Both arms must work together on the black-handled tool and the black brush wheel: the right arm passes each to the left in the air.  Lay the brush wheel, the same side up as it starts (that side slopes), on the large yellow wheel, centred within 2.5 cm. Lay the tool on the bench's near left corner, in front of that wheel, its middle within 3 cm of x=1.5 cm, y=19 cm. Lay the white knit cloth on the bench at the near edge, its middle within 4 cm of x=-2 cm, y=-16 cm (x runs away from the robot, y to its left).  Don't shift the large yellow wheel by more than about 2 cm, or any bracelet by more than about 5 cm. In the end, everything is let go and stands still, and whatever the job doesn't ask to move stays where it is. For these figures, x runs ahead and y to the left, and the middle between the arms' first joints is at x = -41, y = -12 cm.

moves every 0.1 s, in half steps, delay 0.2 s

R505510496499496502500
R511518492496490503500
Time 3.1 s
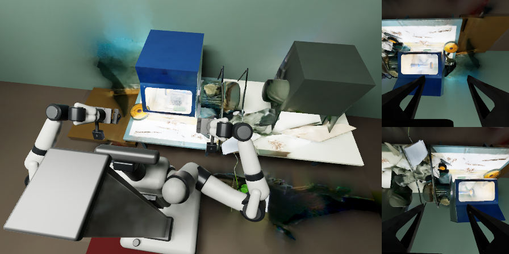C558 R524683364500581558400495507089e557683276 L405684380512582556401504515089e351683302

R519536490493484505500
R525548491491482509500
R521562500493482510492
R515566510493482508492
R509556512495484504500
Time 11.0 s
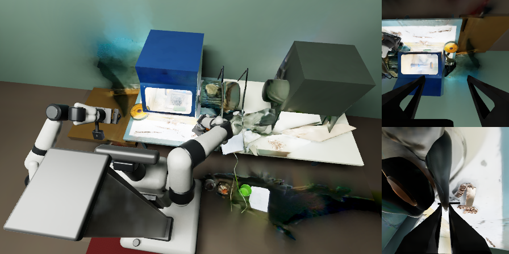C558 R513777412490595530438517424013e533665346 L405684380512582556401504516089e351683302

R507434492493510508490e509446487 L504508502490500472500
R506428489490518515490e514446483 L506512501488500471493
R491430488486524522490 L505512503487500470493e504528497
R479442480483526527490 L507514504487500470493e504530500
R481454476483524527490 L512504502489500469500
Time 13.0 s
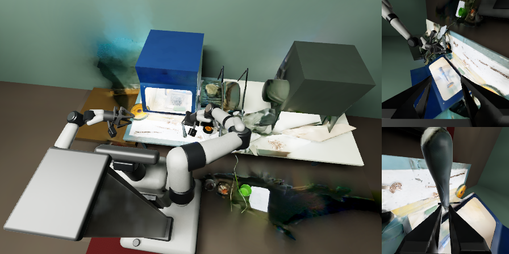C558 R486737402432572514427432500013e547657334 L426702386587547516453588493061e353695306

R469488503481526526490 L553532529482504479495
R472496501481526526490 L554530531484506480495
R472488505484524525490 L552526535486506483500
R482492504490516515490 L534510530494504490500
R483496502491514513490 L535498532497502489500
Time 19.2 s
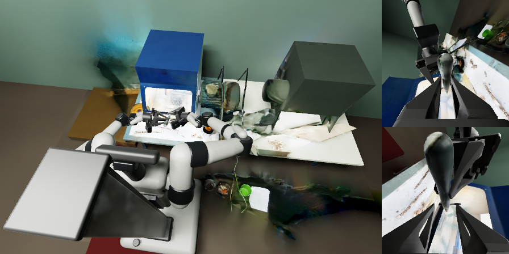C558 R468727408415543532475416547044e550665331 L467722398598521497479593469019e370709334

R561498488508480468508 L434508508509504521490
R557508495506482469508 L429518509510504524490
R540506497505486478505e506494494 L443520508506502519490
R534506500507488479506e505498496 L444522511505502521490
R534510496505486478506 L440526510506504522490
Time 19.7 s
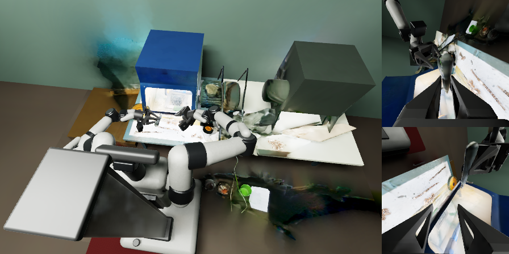C558 R479727404422559522451421538051e551658329 L455723399594535496465591476019e364701334

R533520489502484476500 L435526515508502523490e490484501
R536516497503484477506 L435528515510502524490
R535510498506484476506 L434534512507504524490
R527506501507484479500 L435538510505504523490
R528508499506484476506 L436532513507504524490
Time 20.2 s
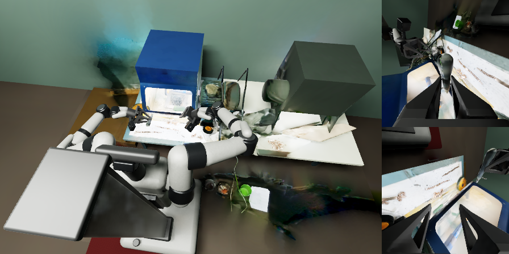C558 R489730403433573515432432527059e551657329 L439729402585552496448584483019e360695334

R532512499505482473505 L433528514511504526490
R528510499505484478500 L437528516510502524490
R529512502505484478506e500506504 L438530514508504523490
R534516500507482474506e500508504 L436536513509504525490
R527514501505484478500 L446528516508502523490
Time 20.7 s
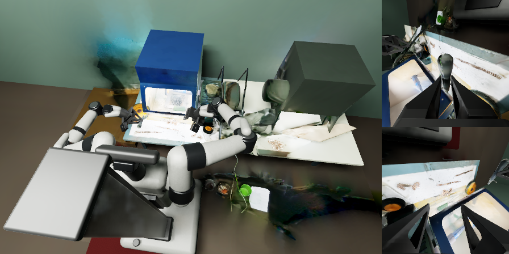C558 R496732402446583511418445515065e550655330 L425737405574567498433574489019e359693335

R525522491503482479505 L452528513508504523490
R530522496504480475500 L445538513509506525490
R525516500504486480500 L457530513507504520490
R526518503505484478500 L460532515509502521490
R537528504506478472500 L455540516511504526490
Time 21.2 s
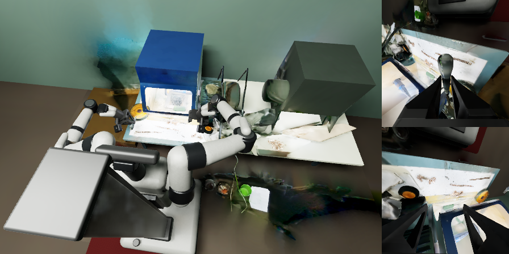C558 R505736402464593508407464498074e550655331 L409746408556583501417556497019e360693336

R523518503504486480500 L469528511508504518490e501500503
R518518505505486482506 L478536506506504519490e501500503
R531530506505480473506e501526507 L467544511510504528490
R540540506506474467506e500534509 L461550522512504532490
R532548504506474469500 L479554518511506531490
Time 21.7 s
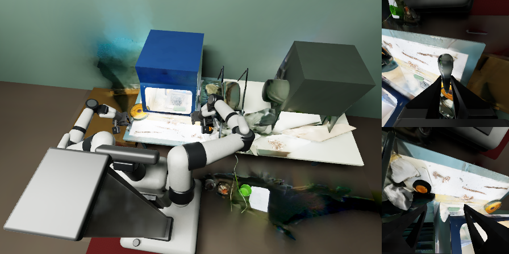C558 R514741403483598509403485483078e549657333 L399755411538592506408538503019e362696337

R530548503505478471500 L488558509510506528490e509512500
R523542503503480477500 L493548508510506524490e498496499
R516532504503484481500 L486534508507504520490
R510526503503486486500 L484526509505502516490
R509524505502490488500 L496522507506502510490
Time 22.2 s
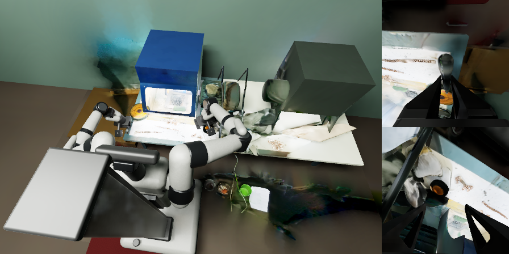C558 R524751405507599514407512466082e548663335 L394768414514598513401513510019e365701337

R505520503500492491500 L505522503503502506490e494484503
R503516504501492494500 L504518502503502506490e490478506
R506514501501494494500 L493514501502500505490
R506514501501496494500 L483504514505498507490
R504512502501496494500 L493508505
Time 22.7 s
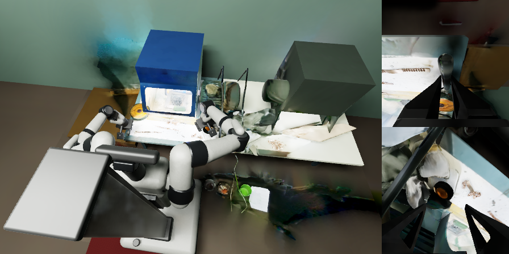C558 R526755406515597517411521459082e547666336 L393774414506599515401504512019e365700337

R505512503501496494500 L496512503502500505490
R507512504501496494500 L501514503e498492504
R503510504 L504510502e498490504
R499506502 L495500504
R497502501 L493498501
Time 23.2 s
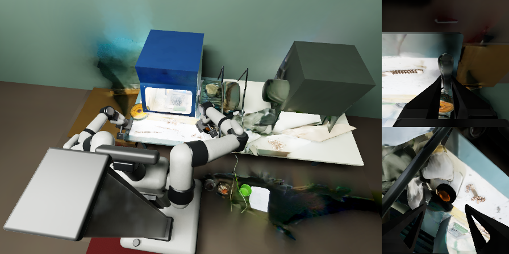C558 R528758407519596518414526456082e546667337 L392777416502599517401500512019e365699338

L495500502
L496500503
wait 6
R501510503 L500500500502500501524
R504520505 L501500498502500501524
R505536503 L499500497500500500521
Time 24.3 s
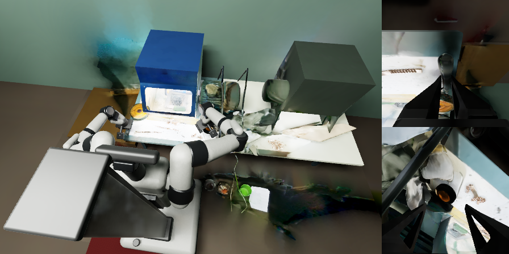C558 R528758407520596518414526456082e546667337 L392776416502598517401500512020e365698338

R507546504
R506548506 L501492498
R504546505 L501482498
R503538504 L500464500e485470503
R503532504 L498450499501502503500e480462503
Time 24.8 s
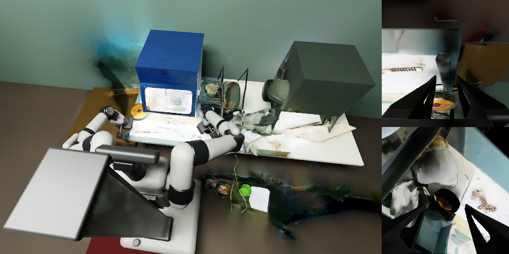C558 R530767409520596519414527456082e544672339 L392775416502598518401500512041e364697338

R501524503 L502434501501506503500
R501520503e486494513 L510424499502510501500
R498510504e486486513 L505448498502508501500
R501502503499500502490 L510452494501510503512
R500500500 L500500500500500500512
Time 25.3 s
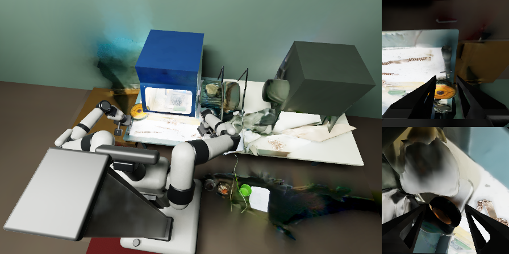C558 R531775409520596518414526455082e541676341 L393762416502598518401500516041e360690339

R500500500500500500504 L500500500500500500507
R499500497500500500510
R500498500500500500506 L506496497
hold
hold
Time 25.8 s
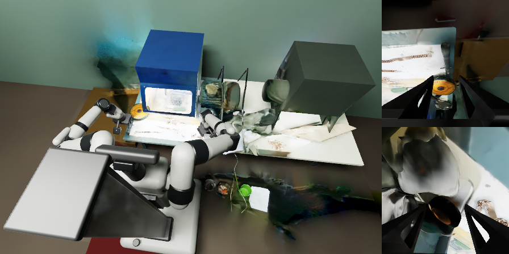C558 R531775409519596518415526455080e541675341 L393760416502598518401499517053e360687339

hold
hold
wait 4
R505498503500502500487 L504490497500504500500
R511496506500502500487 L509478496500506500500
R512496507500502500480 L511470497500508500507
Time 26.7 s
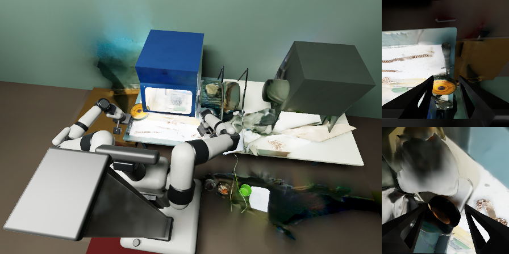C558 R531775409519596519415526455078e541675342 L394759416502598518402499517053e359687339

R513500505500502500489e490484510 L508470498500508500507
R507500504500500500494e487482511 L505476498500506500505
R502498505 L505484496500506500500
R495496509 L504486497e496476503
R499498506 L504486497500504500500e495474504
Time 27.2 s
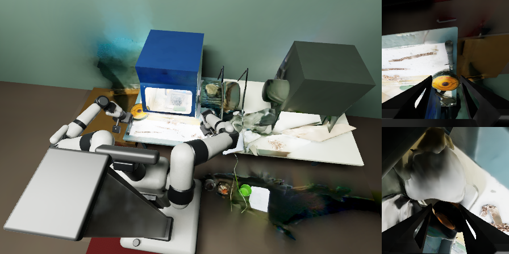C558 R534776409520596518414526455055e540673342 L396754415504598518403499523059e359684339

R501500503 L503484504
Re488486509 L501486507
R503502506500500500491e484486512 L503492504
R504502509499502502490
R501500510502500501460
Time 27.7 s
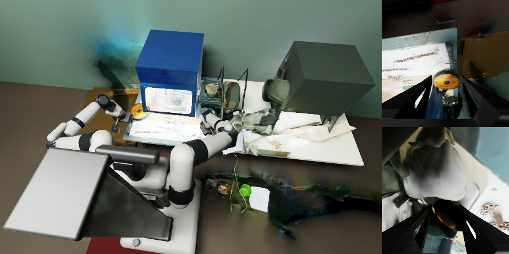C558 R533776410520596518414526455055e539672343 L397751414503598518403499525059e358680339

R500500504502500501460
R500500500500500500462
R503502499500500500462
R503502499500500500462
hold
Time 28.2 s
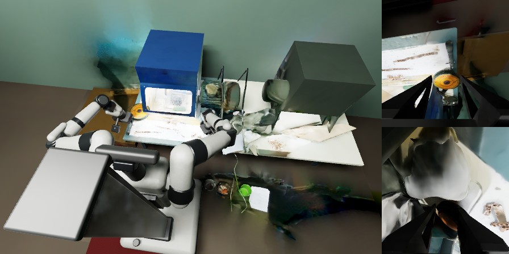C558 R534776410520596517414526456038e537672344 L397751414503598518403499525059e358680339

hold
hold
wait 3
R496490500 L511494497502506501500
R494480499 L521488495502512501500
R489462499503496499490 L539478491504522500508
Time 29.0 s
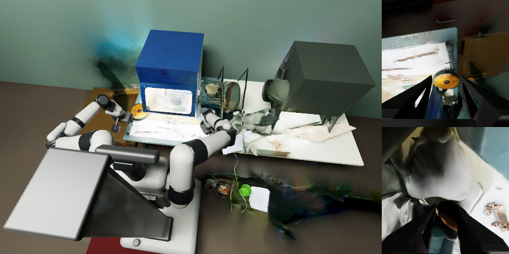C558 R534776410520596518414526456038e538671344 L397751414504598518403499525059e358680340

R490452497 L549472490504528500508
R493444492504494497490 L566466488507534499511
R489440492506488497490 L566464492510534499507e508496514
R493458492505492498490 L545476493505522498500e504488509
R490456493508488498490 L541476495507524499505
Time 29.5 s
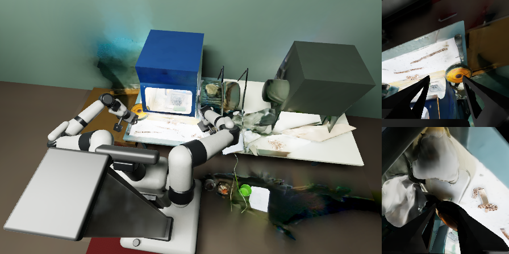C558 R528766410517596521416525452038e540665342 L408745411508598521411497545071e359680341

R479448489511482497490 L550470495511532501505
R483460493508486498490 L544478494507524499500e508494511
R484460500513484498490 L541482495507522499505e506490510
R478458495515478497490 L539476499512528502500
R463452489515472497490 L554466497516536500505
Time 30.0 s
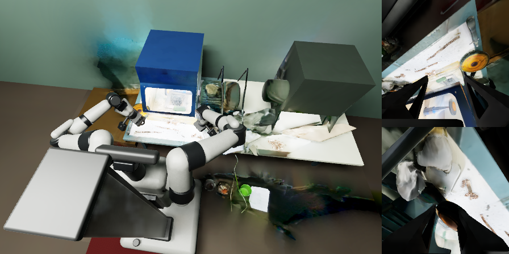C558 R522756408514595529423529443038e543656338 L421739408514596524423496564078e361680343

R463450496518472496490 L564472491513538498500
R461454497517472498490 L555478491512536499500e507468513
R456458497517472498490 L555478491513536498500e504446514
R451460498516472500490 L545464504519534499505
R446462498516472500490e488462493 L538466509521532503505
